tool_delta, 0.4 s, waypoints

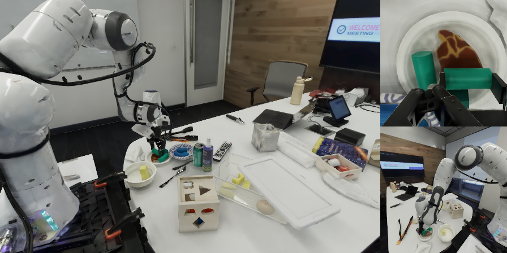R -187 614 928, 0 100 0, -76 0 64, 59. Camera 655, 0 45 90, 100 0 0

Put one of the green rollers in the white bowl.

R515491435500500489460
